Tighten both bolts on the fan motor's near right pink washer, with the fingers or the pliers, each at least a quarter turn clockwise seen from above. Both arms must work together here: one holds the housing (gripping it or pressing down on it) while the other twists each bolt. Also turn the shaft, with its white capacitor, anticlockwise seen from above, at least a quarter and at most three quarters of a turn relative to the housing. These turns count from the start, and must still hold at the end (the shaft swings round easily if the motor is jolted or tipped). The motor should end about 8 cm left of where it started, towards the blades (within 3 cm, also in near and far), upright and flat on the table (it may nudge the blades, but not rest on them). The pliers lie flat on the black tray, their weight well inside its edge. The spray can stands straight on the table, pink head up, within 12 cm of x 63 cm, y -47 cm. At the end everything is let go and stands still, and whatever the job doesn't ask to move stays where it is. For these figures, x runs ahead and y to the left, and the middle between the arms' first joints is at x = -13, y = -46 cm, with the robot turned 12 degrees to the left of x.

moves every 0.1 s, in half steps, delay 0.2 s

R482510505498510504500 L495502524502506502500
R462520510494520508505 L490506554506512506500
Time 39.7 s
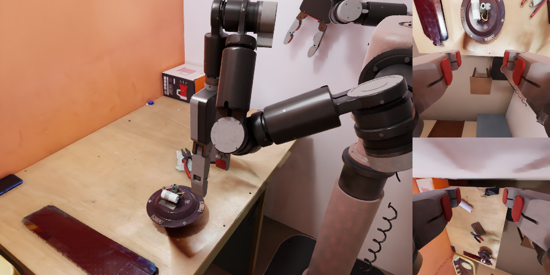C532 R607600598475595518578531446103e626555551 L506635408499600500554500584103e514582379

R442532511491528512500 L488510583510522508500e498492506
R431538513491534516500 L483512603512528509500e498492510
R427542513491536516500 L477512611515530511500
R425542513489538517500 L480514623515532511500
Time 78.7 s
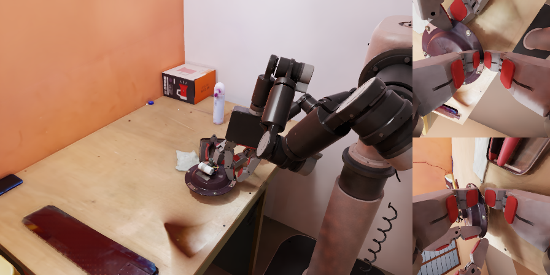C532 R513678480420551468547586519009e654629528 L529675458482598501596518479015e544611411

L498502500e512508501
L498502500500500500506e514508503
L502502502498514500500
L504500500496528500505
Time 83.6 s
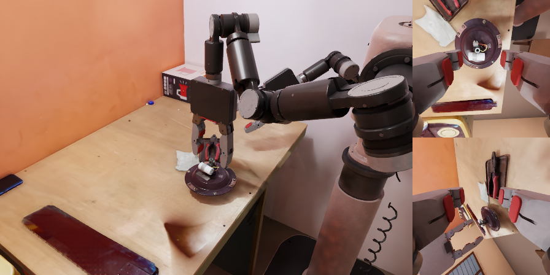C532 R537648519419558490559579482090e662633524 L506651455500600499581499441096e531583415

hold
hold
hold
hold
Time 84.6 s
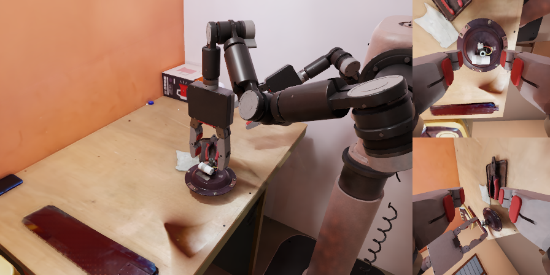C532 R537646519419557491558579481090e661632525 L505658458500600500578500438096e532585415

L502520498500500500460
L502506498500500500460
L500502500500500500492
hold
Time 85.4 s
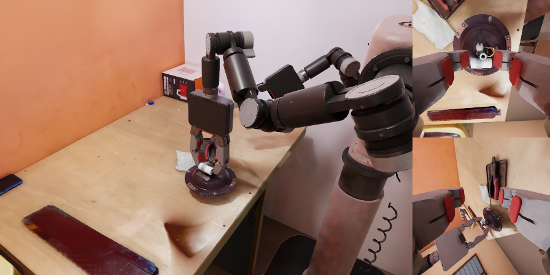C532 R537646519419557491558579481090e661632525 L505663458500600500578500437050e532589414

L506500498500448500500
L508500496500432500500e504508500
L510502498500428500500e502508500
L508502498500430500500
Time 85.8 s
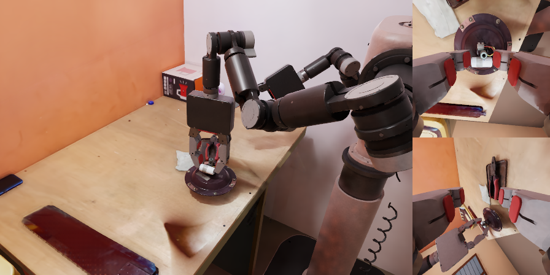C532 R537646519419557491558579481090e661632525 L506662457500600500596500471050e534590415

L510500500500428498500
L510500500500428498500
L510500502500428500500
L510502504500428500500
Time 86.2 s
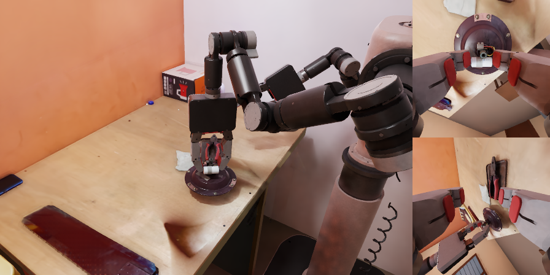C532 R537646519419557491558579481090e661632525 L507662457500600499597500526050e536591416

L510502506500428500500e504504502
L510500506500428500500e500504498
L508500504500430500500
L508500508500430500500
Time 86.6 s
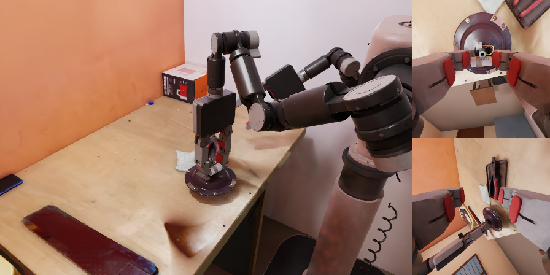C532 R537646519419557491558579481090e661632525 L509662457499600499568501573050e539592418

L506502510500430500500
L506502510502428500500e502498502
L506500508502428498500e498498498
L500500508500430500500
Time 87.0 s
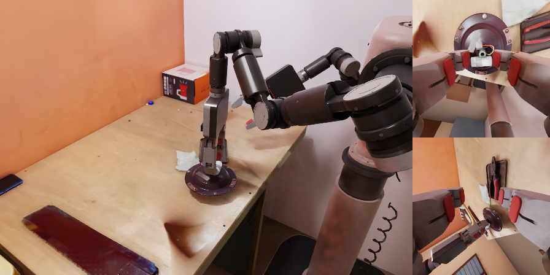C532 R537646519419557491558579481090e661632525 L510662459499600499519501598050e542592421

L500500508500428500500
L502500508500428500500
L500500510500428500500e494492500
L500500510500430498500e488490497
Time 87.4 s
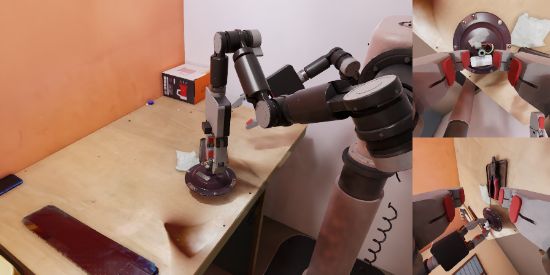C532 R537646519419557491558579481090e661632525 L510662461500600499458500591050e543591422

L494500502500446500500
L496500502500460500500
L500500502500478500500
Le492500494
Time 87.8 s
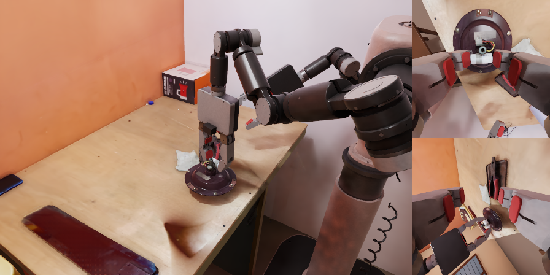C532 R537646519419557491558579481090e661632525 L510663462500600499428501570050e543590422

Le490500492
hold
hold
hold
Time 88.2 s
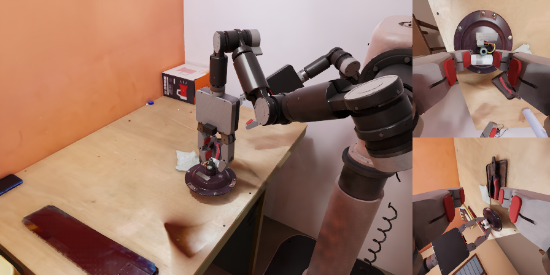C532 R537646519419557491558579481090e661632525 L510663462500600499427501569050e542590422

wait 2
L500502500500500500540
L500502500500502500540
L500500500500500500533
L500500500500500500519e483498489
L500500500500500500507e479498487
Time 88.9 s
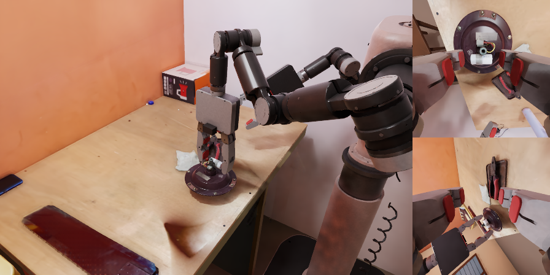C532 R537646519419557491558579481090e661632525 L510662462500600499428500569101e542590421

L496502498
L515502515
L530500533
L540500548500498500500e503478512
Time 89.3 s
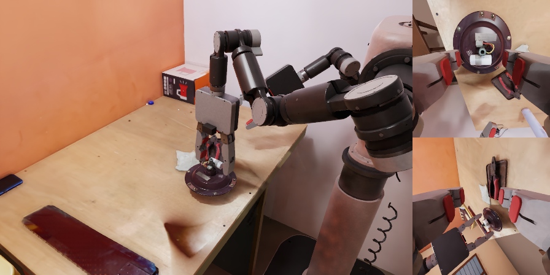C532 R537646519419557491558579481090e661632525 L510663463500600499427500569106e541589421

L547498556e503472514
L546512550
L544524548500498500500
L531544531
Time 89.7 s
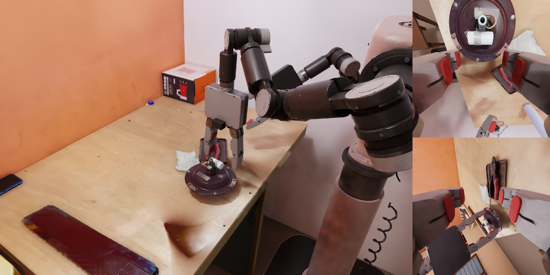C532 R537646519419557491558579481090e661632525 L519663474499600500427500568106e543586424

L517558513e488514491
L510564502e477518483
L506564496
L499548488
